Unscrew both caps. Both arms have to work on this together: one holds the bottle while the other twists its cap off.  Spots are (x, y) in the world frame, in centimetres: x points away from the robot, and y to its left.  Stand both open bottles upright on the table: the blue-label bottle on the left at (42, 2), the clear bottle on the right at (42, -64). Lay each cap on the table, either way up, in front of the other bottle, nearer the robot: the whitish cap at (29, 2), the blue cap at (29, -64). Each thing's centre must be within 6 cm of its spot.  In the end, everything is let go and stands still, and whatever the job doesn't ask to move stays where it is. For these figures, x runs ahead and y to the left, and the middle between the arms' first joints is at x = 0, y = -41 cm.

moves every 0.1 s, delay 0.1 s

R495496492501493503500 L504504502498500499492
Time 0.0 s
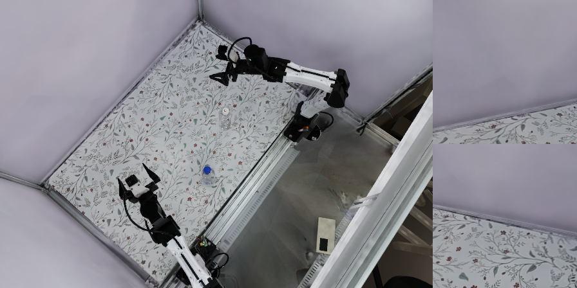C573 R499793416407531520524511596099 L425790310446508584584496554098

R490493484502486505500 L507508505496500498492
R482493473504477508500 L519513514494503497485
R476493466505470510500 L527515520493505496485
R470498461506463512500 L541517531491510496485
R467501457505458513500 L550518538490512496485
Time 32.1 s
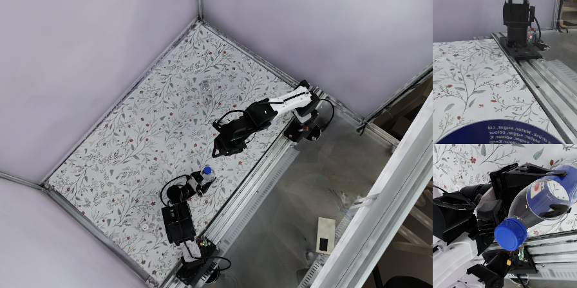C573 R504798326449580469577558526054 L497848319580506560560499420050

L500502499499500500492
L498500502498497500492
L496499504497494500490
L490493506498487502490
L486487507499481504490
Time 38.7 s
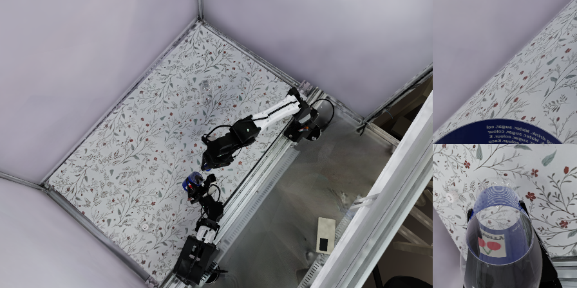C573 R493817318449580469576559526051 L475839314446506584567563539049

R500500501500500499485
R500499501500500500485
R501499501500500500485
R501499501500500500485 L500500500500500500485
R501499501500500499485 L500498500501500500485
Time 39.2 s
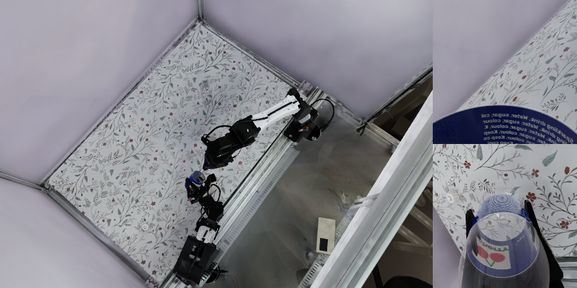C573 R492817318449580469576559526025 L475839314446507584567564537057

R502499501500500499485 L500497500502500500492
R501499501500500499488 L500497500502500500492
R502499501500500499490 L500497500502500500492
R501499502500501500493 L500498500501500500485
L500500500500500500485
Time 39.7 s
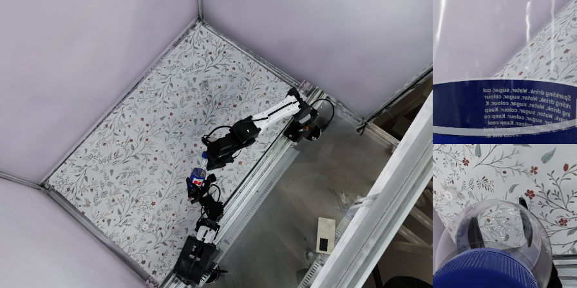C573 R493817318450580469577558527000 L475838315446506584568563539048

R500498501 L500501499500500500485
L500502499499500501492
L500502499499500501492
R500498501509488506500 L499503499499499501492
R500498501517475511500 L499503499
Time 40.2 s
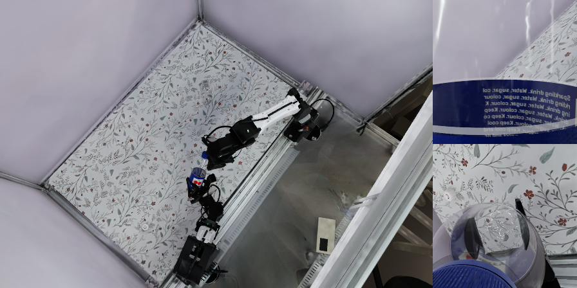C573 R493817318450581469577558527000 L475838315446505584568562539048

R500498501526461517500 L499503499
R499498500532451521500 L499503499
R499497500537444524500 L499503499
R499497500539440525500 L499503499
R499496500540438526500 L499502499
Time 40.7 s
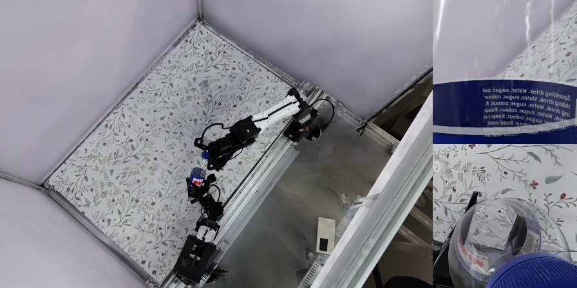C573 R494818318450581469538552577000 L475838315446505584568562540048

R498495500541437527500
R498494499541436528500
R497492499541435528500
R497491499540435528500
R498491499540435528500
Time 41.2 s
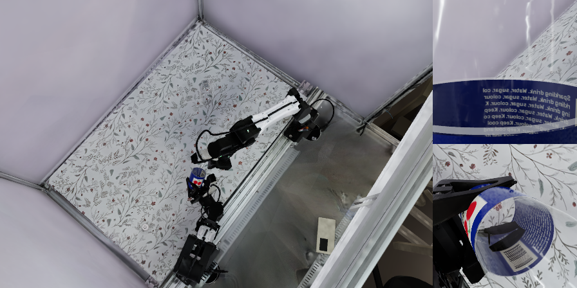C573 R494817318451581469462511592000 L475838315446505584567562540048

R498492498540435528500
R498493499540435528500
R499494499540435527500
R501494500540436526500
R505492503537440523500
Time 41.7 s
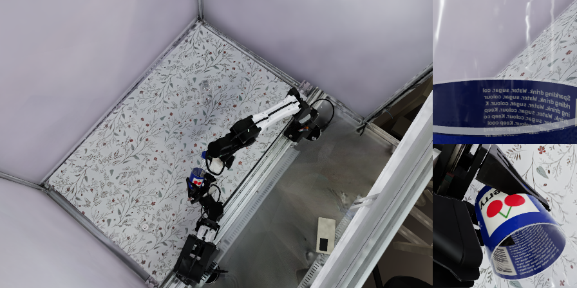C573 R495817317451581469415462536000 L475839315446506584567563539048

R510489505534445520500
R515476508525457516500
R518462510517467514500
R517452509508479513500
R516448508502487512500
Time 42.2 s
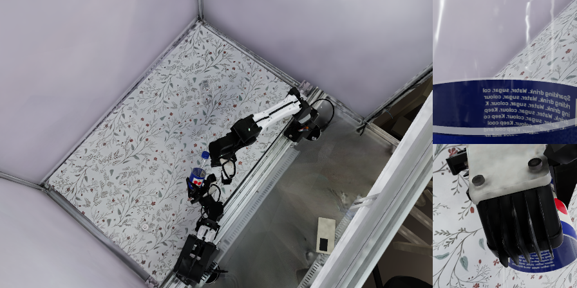C573 R499815320454584472418447479000 L475839315446506584567563539048

R512459506499492509500
R508472503499495506500
R504483501499497503500
R503488500499497502500
R501488500499498503500
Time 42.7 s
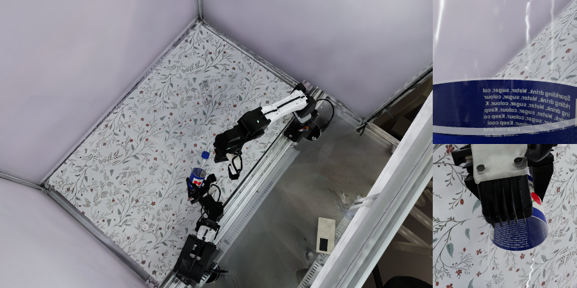C573 R502807321451581470422443475000 L475839314446506584567563539048

R501491499499498503500
R501492499498498502500
R500492499498499502500
R501492499
R501492499
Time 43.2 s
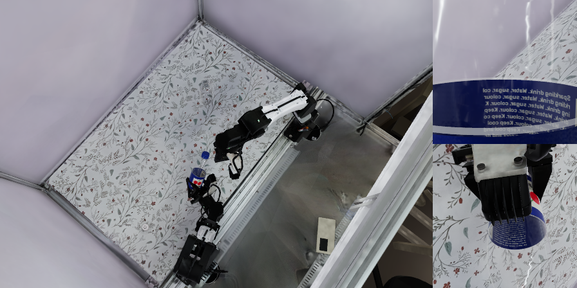C573 R502807321450581470422443473000 L475839314446506584567563539048

R501493499
R500494499
R499497499
R498499499
R498501498
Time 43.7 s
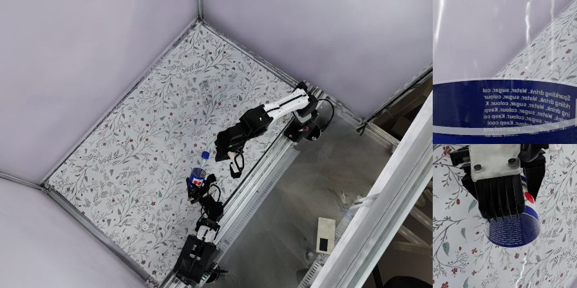C573 R502805322450580468423442474000 L475839314446506584567563539048

R498501498
R498501498
R499501499
hold
R499502499
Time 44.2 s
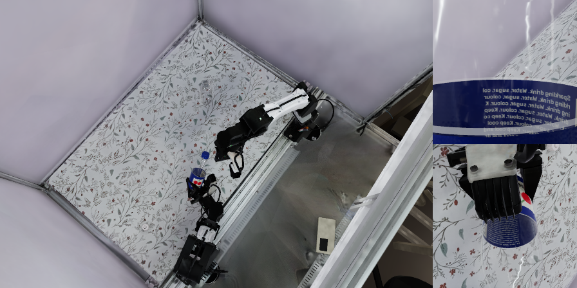C573 R502804321449580468424441474000 L475839314446506584567563539048

R499502499
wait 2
R500501499493509495540
R500500499485518491540
R500499502475531484540
R499498505467540479514
R499497510461548474509
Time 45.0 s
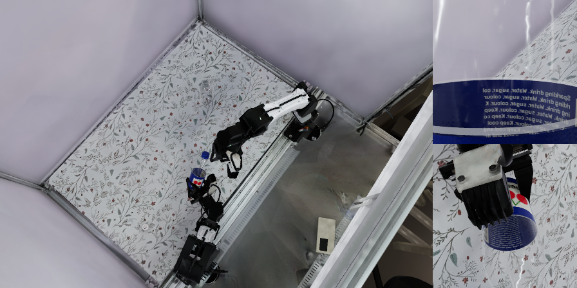C573 R501804321450579465416446500051 L475839314446506584567563539048

R500495512457554471500
R503494513455556468500
R505495512454557465500
R505495512454558463500
R504497512454558461500
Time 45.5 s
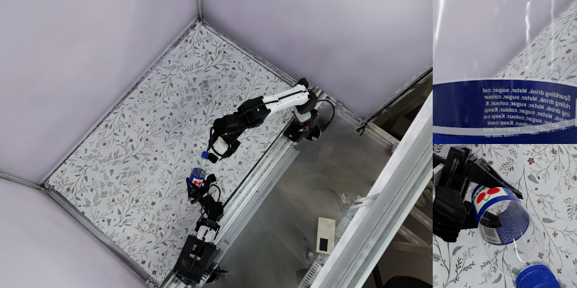C573 R499800327450576458429492570052 L475839314446506584567563539048

R505499512455557459500
R506498512455557458500
R507497513456556456500
R509497513456556455500
R509497514458554454500
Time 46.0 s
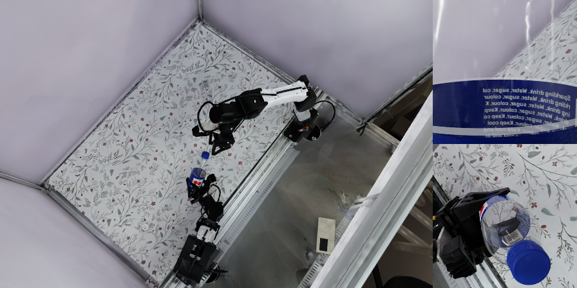C573 R496798333453574451496553585052 L475839314446506584567563539048

R508495514460552455500
R508495513465545459500
R506494512470539464500
R505498508478529472500
R504502506484521478500
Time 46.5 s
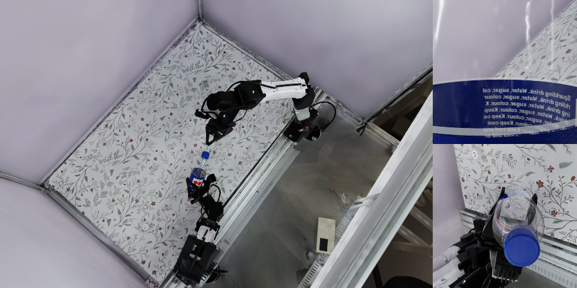C573 R496795339455571446557570543052 L475839314446506584567563539048

R504508503491512484500
R504510501495507488500
R504510501497504491500
R503510501499503493500
R503510501499502493500
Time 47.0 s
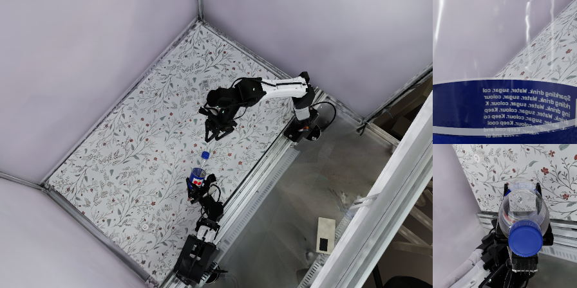C573 R497794340456570444567567532052 L475839314446506584567563539048

R503510501500501494500
R503510501500501494500
R502509501500501496500
R500507501500500497500
R499506501
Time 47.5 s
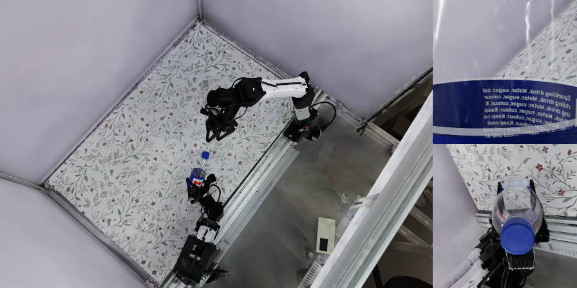C573 R498795340457571444570565530052 L475839314446506584567563539048

R499506500
R499504500
R500502499
hold
hold
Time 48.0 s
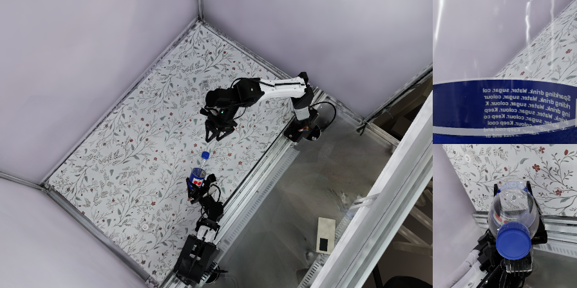C573 R497797340459572444571564530052 L475839314446506584567563539048

hold
R497505495499498498500
R494511490498497497500
R485523481497496495500
R478530475497496494500
R479529472498496496500
R482524470498496499500
R490510476498497502500
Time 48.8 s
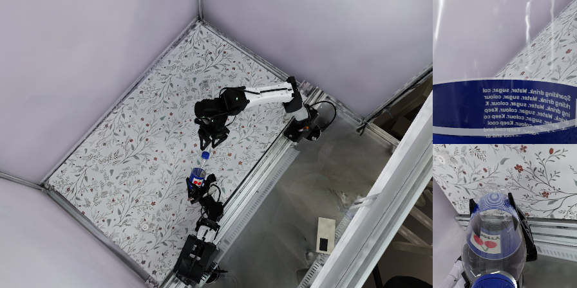C573 R492811335470576443577555532052 L475839314446506584567563539048

R493499482497498504500
R495496490498500504500
R496497493498500503500
R497498494
R498497494
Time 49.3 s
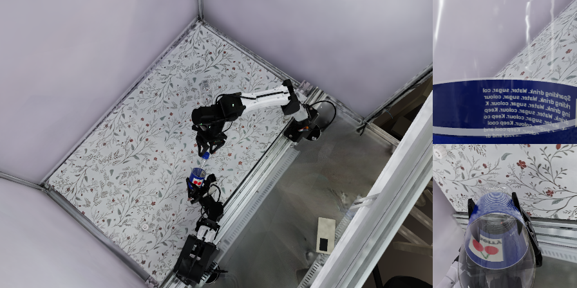C573 R490813331470576441576556533052 L475839314446506584567563539048

R498496494
R498497494
R499497495
R499497497
R500498499
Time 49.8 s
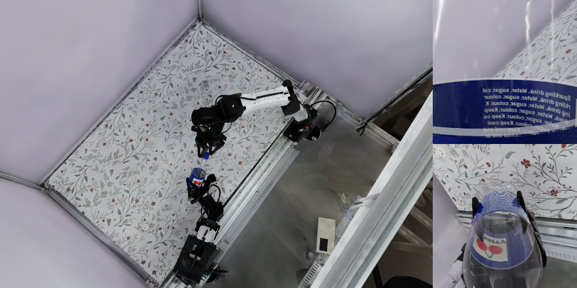C573 R490813330470575441575557533052 L475839314446506584567563539048

R500497500
R500497500
R501498500
R501498500
R501498501
R501498500
R501498500
R501498500
R501498501
R501498500500500500492
R501498500500500500492
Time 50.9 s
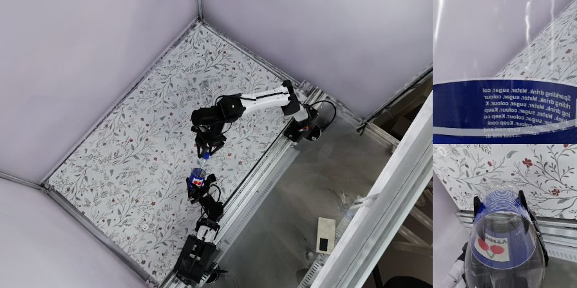C573 R490813330469574441575557533050 L475839314446506584567563539048

R501498500500500500485
R501498501500500500485
R501498500500500500485
R501498500500500500485
R501498500500500500485
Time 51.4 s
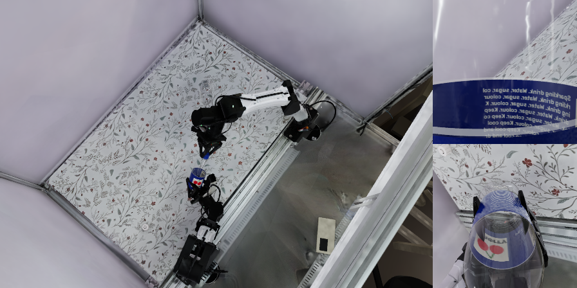C573 R490813330469574441575557533029 L475839314446506584567563539048

R501498500500500500485
R501498500500500500492
R501498500500500500492
R501498500500500500492
hold
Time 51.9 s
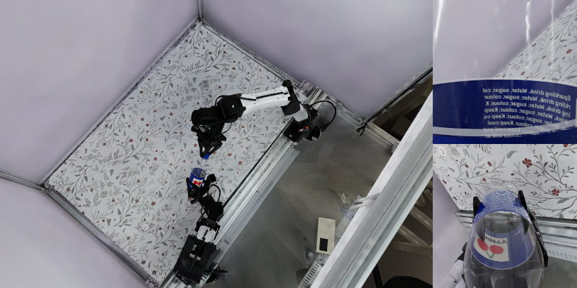C573 R490813330469574441575557533029 L475839314446506584567563539048

hold
hold
hold
hold
hold
R499499501 L501501500499501500540
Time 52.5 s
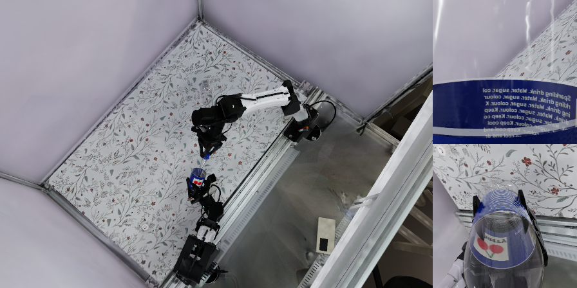C573 R490812329470574441576557533029 L475838314446506584567563539048

R498499501 L501501500499501500540
R494499502501503502490 L501501500499501500529
R489500504502506504490 L501503501
R487504503505511505490 L500504501
R486506502508515507490 L500503501
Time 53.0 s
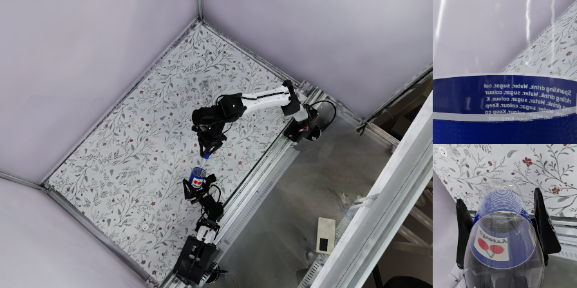C573 R490812330468575442576557531029 L475838314446505584567562539087

R494511494512518508490 L500503500
R501513488515520508490
R503512482515518508490
R501510480514517508490
R495508487510514507490
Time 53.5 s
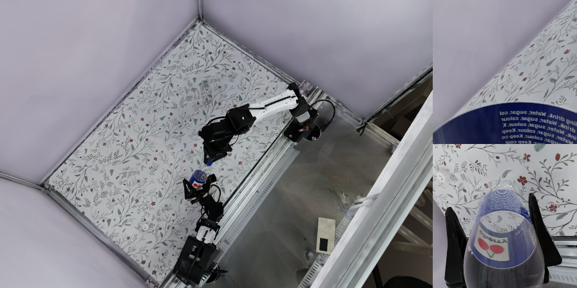C573 R494815321458580458577556530029 L476839314447506584567563538087

R491509494508512506490
R488507501505509505490
R487507503504507504490
R486507504503506504490
R487507503502504503490
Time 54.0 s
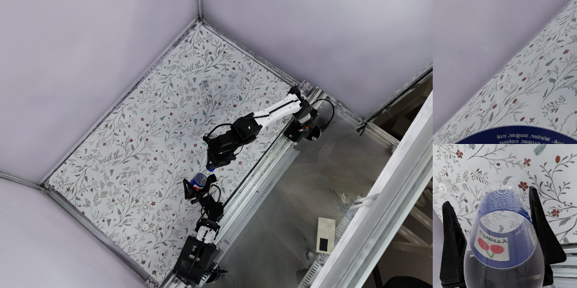C573 R495815319453581466578557527029 L476839314447506584568563538087

R488507502502503503490
R489506501502503503490
R490507501502503503490
R492508501
R495510500
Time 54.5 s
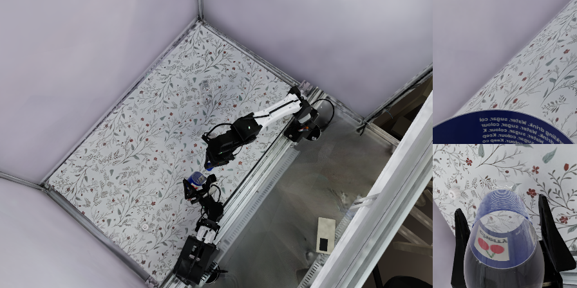C573 R493814319448579468576560525029 L476839314447506584567563538087

R499511500
R501510500
R502507500
R502502499
hold
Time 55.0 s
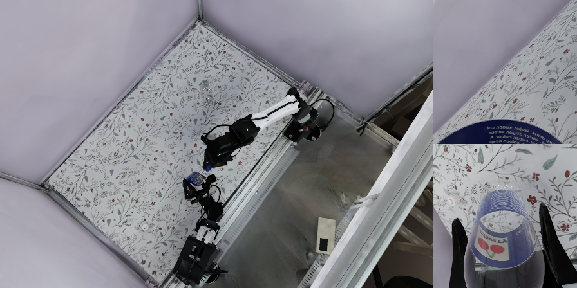C573 R492817319449580470577559526029 L476839314447506584568563538087

hold
hold
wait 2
L500499500500500500492
L500499500500500500492
L500499500500500500485
